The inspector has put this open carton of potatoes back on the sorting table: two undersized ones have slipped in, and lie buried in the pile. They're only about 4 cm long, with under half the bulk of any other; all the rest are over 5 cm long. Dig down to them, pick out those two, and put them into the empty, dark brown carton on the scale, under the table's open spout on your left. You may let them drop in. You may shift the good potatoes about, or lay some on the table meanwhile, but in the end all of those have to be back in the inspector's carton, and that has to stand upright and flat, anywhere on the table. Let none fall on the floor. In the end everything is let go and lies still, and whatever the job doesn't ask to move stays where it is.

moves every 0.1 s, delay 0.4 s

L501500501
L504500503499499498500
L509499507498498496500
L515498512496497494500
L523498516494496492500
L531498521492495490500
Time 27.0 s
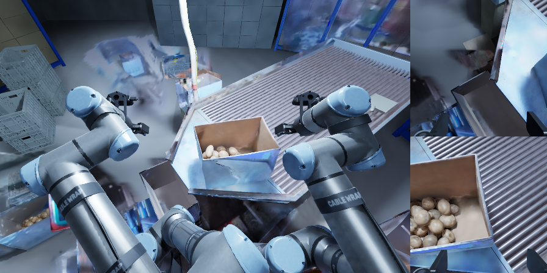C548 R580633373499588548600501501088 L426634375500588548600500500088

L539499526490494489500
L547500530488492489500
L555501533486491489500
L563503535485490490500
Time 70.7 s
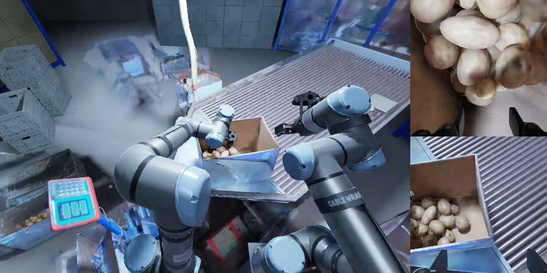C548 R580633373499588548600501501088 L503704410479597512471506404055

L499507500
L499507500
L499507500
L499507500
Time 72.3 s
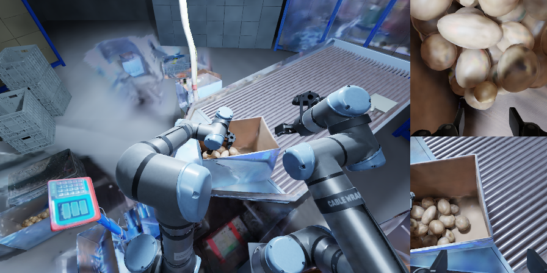C548 R580633373499588548600501501088 L503707410480597512472506404055

L499507500499499500500
L499507500
L499507500
L499507500
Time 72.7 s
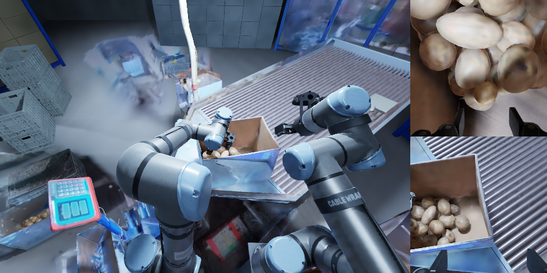C548 R580633373499588548600501501088 L502708411480597511473505404055

L500506500
L500506499
L500506499
L499507499
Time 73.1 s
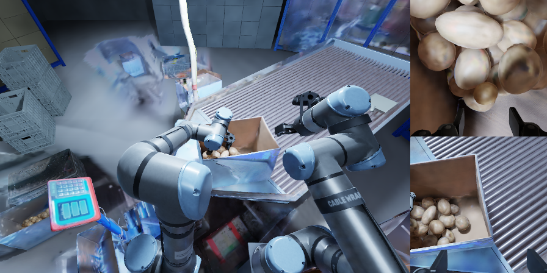C548 R580633373499588548600501501088 L502709411480597511473505404055

L499507500498500500500
L499507500
L499507500
L499506500
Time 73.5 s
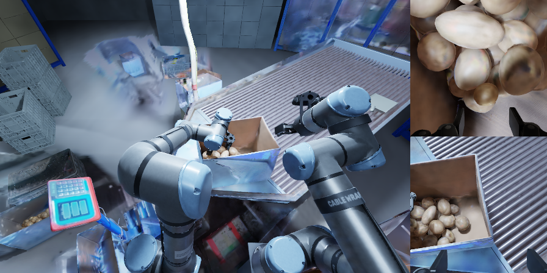C548 R580633373499588548600501501088 L502710411480597511473505404055

L499506500
L499506500
L499506500
L500506500
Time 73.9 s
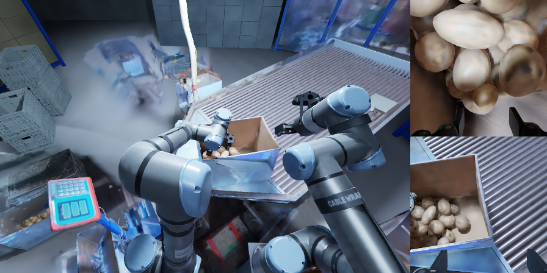C548 R580633373499588548600501501088 L502711411480597510474504404055

L499507499
L499507499
L499507500
L499507500
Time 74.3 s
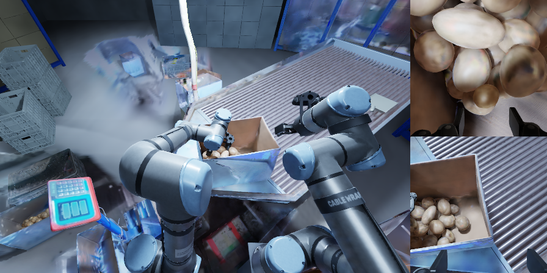C548 R580633373499588548600501501088 L502712411480597509474504404055

L500506500
L500506499
L500506499
L500506499
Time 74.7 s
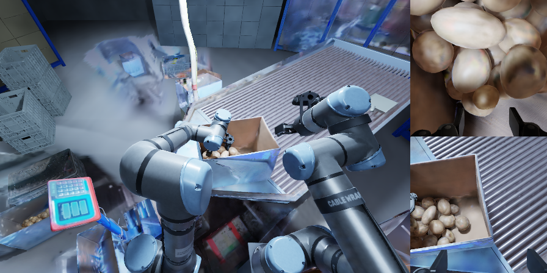C548 R580633373499588548600501501088 L501713411480597509474504404055

L499507499
L499507499
L499507499
L500507499
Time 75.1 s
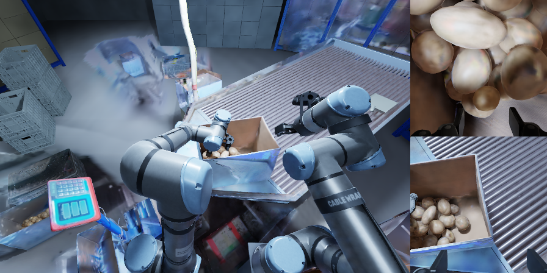C548 R580633373499588548600501501088 L501714411480597509474504404055

L500507500
L500507500
L500507500
L499507499
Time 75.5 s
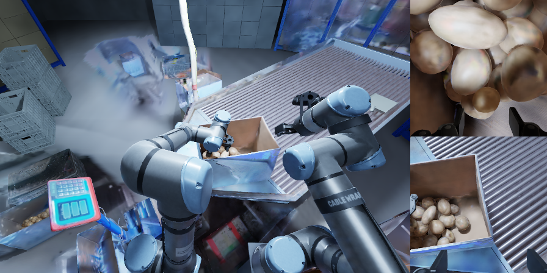C548 R580633373499588548600501501088 L501715411480597509474504404055

L499506499
L499506499
L499506499
L500507499
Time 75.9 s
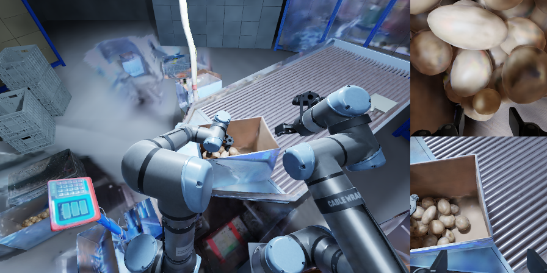C548 R580633373499588548600501501088 L501715411480597509474504404055

L500507499
L500507499
L500507499
L500507499
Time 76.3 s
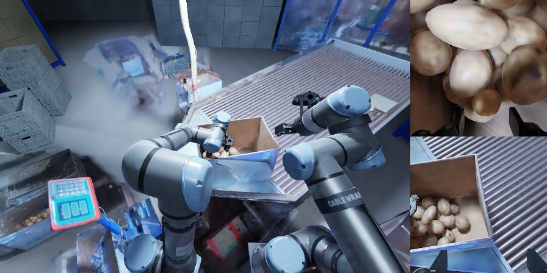C548 R580633373499588548600501501088 L501716411480597509474504404055

L500507499
L499507499
L499507499
L499507500
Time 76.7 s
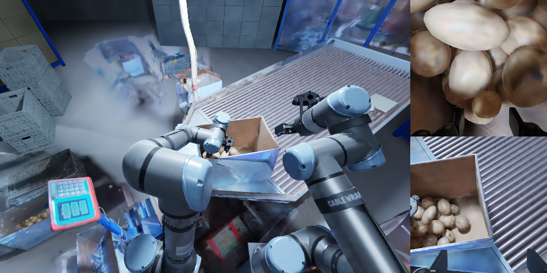C548 R580633373499588548600501501088 L501717411480597509474504404055

L499506500
L500506500
L500507499
L500507499
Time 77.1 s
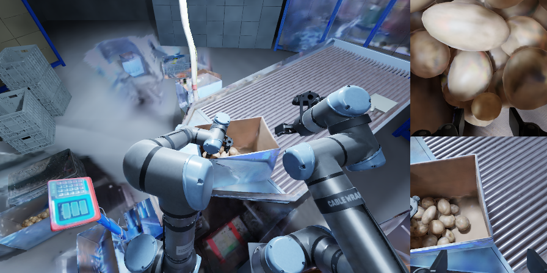C548 R580633373499588548600501501088 L501718411480597509474504404055

L500507499
L500507499
L499507499
L499506499
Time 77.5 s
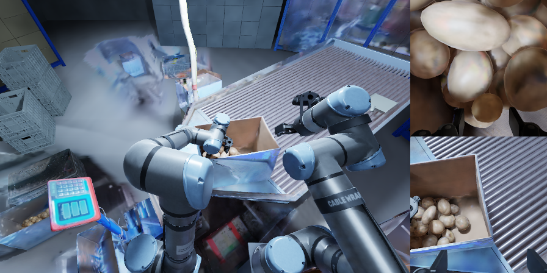C548 R580633373499588548600501501088 L501719412480597509474504404055

L499505499
L500504499
L500504498
L500504498
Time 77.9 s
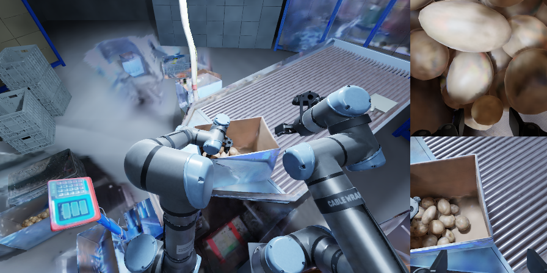C548 R580633373499588548600501501088 L501720412480597510474504404055

L500504498
L500504498
L500504498
L501504498499499500493
L502504498499499500493
L502504498499499500460
L502504498499500500460
L502504498499500500460
L502504498499501500460
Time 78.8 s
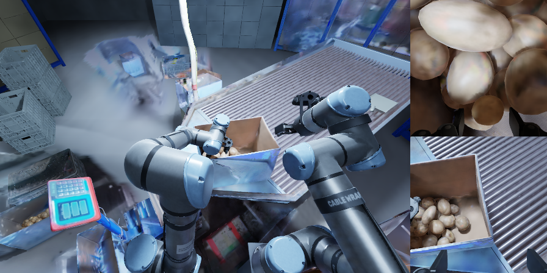C548 R580633373499588548600501501088 L501720412480597510474504404055

L502503498499501500463
L501503497499501500470
L501503497499500500470
L501503497499500500470
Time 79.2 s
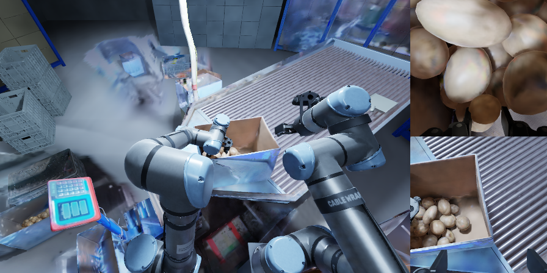C548 R580633373499588548600501501088 L501720412480597510474504403031

L501503497
L501503497
L501503497
L501503497
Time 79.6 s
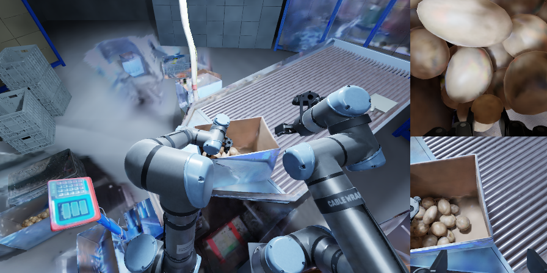C548 R580633373499588548600501501088 L501720412480597509475504403031

L502495497
L503487497
L504465496
L506444496
L505427496
L505417495
L501412493
L499410491
L493410488498500496490
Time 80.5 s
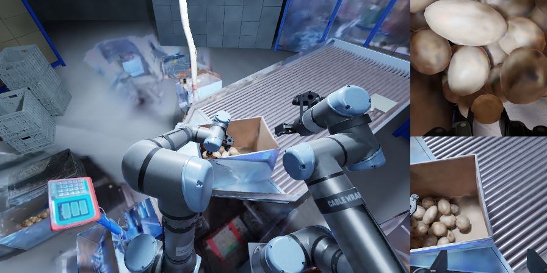C548 R580633373499588548600501501088 L501711411480598509474503403031

L488411485496500492490
L478415480494500488490
L469419476493500486490
L459427471492500485490
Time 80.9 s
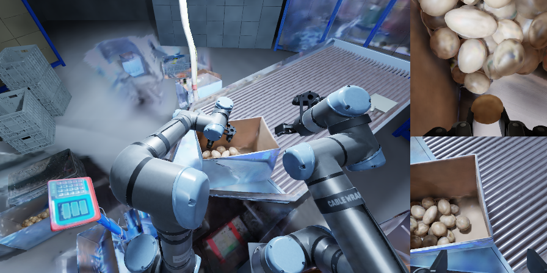C548 R580633373499588548600501501088 L502690410480598509474503403031

L451434467492500484490
L460452473494500488490
L472469481496500491490
L484482488498500495490
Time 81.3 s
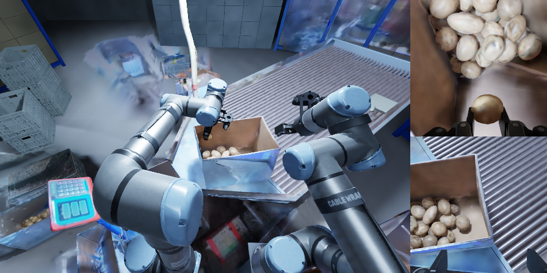C548 R580633373499588548600501501088 L496670405489599504475501403031

L492491494
L497496497
L499498499
hold
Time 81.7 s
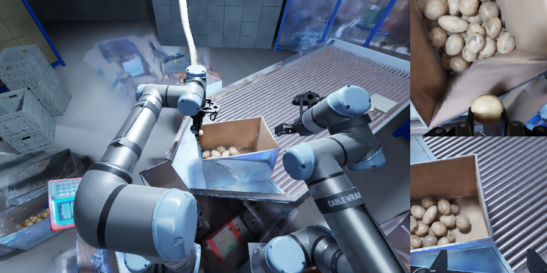C548 R580633373499588548600501501088 L487659399499600499475499403031

hold
hold
hold
L495506501
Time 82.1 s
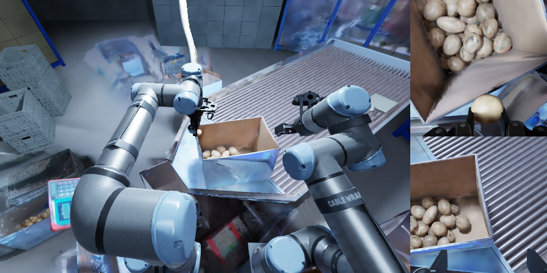C548 R580633373499588548600501501088 L486658398500600499475499403031

L481518503
L460536503
L436557501
L415576495
L399592485
L418575485
L415580474
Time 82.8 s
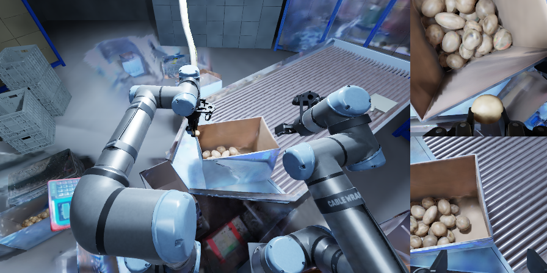C548 R580633373499588548600501501088 L478665399500600499475499403031

L417583463501500500490
L417587453
L436569459
L444565456
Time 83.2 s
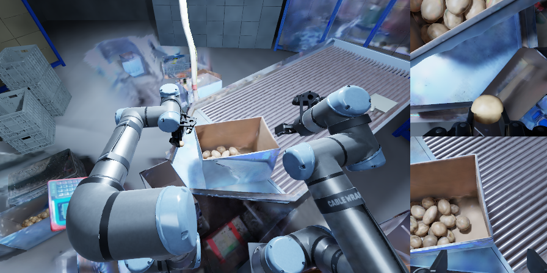C548 R580633373499588548600501501088 L456684395500600499475499403031

L456555458
L466544465
L477531474
L487519484
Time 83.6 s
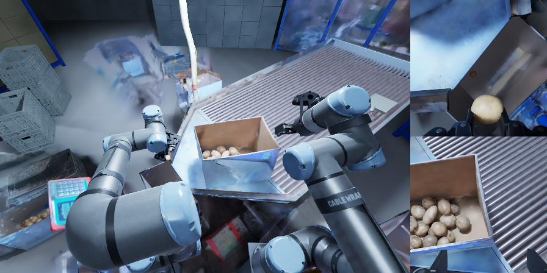C548 R580633373499588548600501501088 L441701386500600499475500403031

L493510491
L497505495
L498503498
L499502499
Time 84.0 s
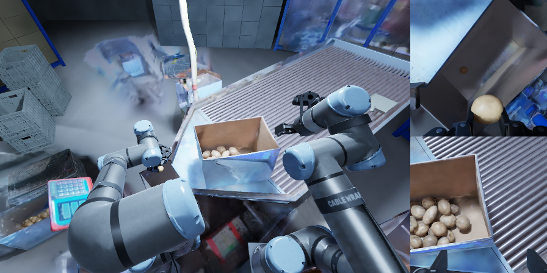C548 R580633373499588548600501501088 L433711379500600500475500403031

hold
hold
hold
hold
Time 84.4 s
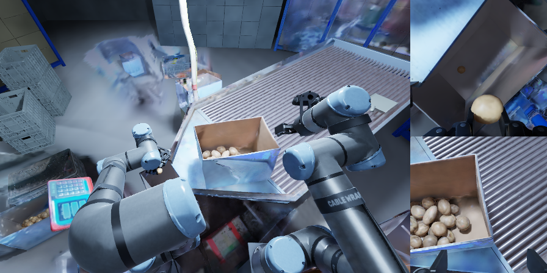C548 R580633373499588548600501501088 L432712378500600500475500403031

hold
L501500500500500500520
L501500500500500500520
L501500500500500500520
L500500500500500500520
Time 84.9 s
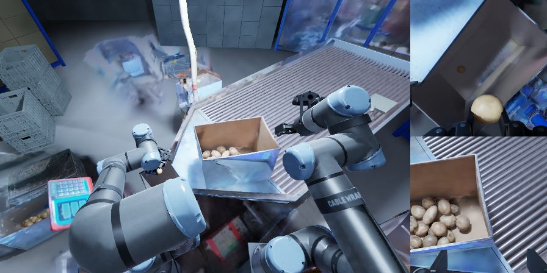C548 R580633373499588548600501501088 L432712378500600500475500403031

L500500500500501500518
hold
hold
hold
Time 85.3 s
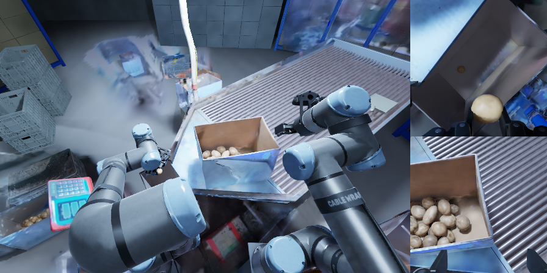C548 R580633373499588548600501501088 L432712378500600500475500403048

hold
hold
hold
hold
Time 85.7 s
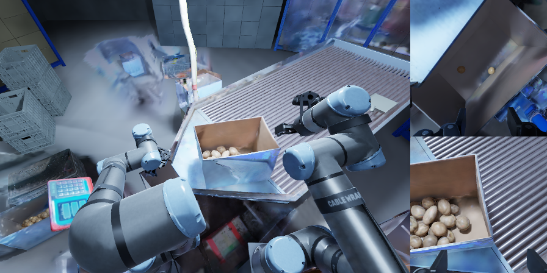C548 R580633373499588548600501501088 L432712378500600500474500403051

hold
L500485500
L500470500
L500450500
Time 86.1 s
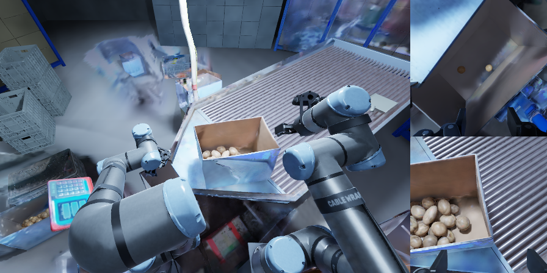C548 R580633373499588548600501501088 L432712378500600500474500403051

L500435500
L500445500
L501460500
L501476499
L501487500
L500493500
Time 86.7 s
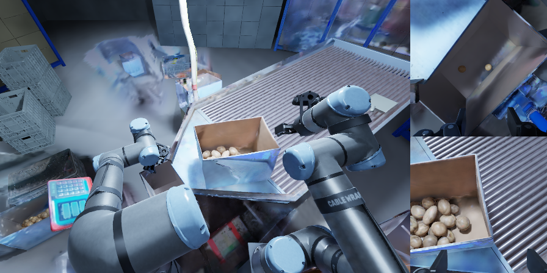C548 R580633373499588548600501501088 L432700378500600500474500403051

L500496500
L500498500
hold
hold
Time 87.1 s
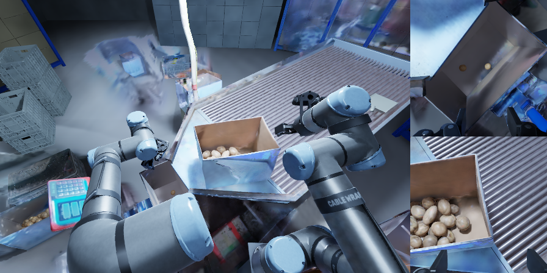C548 R580633373499588548600501501088 L432695377500600500474500403051

hold
hold
hold
hold
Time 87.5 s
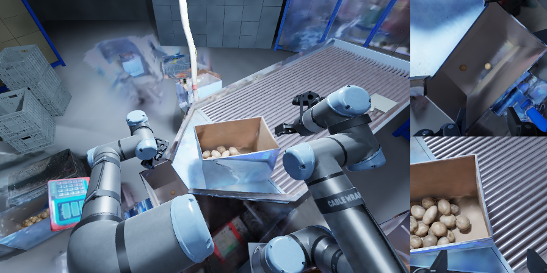C548 R580633373499588548600501501088 L432694377500600500474500403051

hold
hold
hold
hold
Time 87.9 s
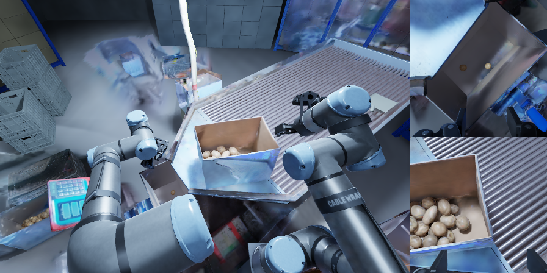C548 R580633373499588548600501501088 L432694378500600500474500403051

hold
hold
hold
hold
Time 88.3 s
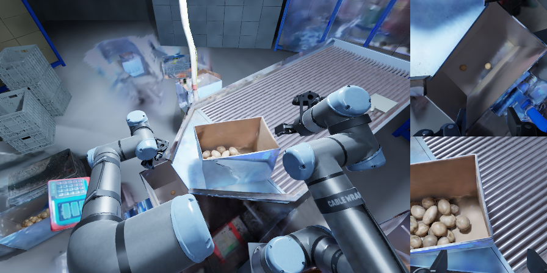C548 R580633373499588548600501501088 L432694377500600500474500403051

done
